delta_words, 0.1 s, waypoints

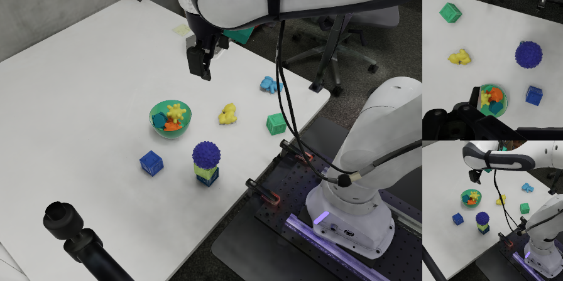R 9 456 556, 13 98 18, -43 22 -88, 87. Camera 955, 0 79 61, 100 0 0

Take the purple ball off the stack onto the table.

R left 4 down 32 away 1
